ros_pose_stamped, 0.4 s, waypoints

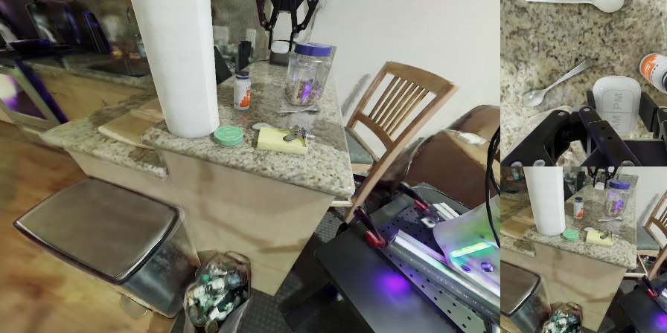R 533 249 180, -3 0 -100, 68 74 -2, 45. Camera 97 570 238, 64 -38 -66, -47 -88 6
pose: {position: {x: 0.5326, y: 0.2485, z: 0.1800}, orientation: {x: -0.363, y: -0.932, z: 0.005, w: 0.012}}
gripper: {position: 0.0447}

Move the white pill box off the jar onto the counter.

pose: {position: {x: 0.5256, y: 0.2934, z: 0.0769}, orientation: {x: -0.145, y: -0.989, z: 0.001, w: 0.003}}
gripper: {position: 0.0043}
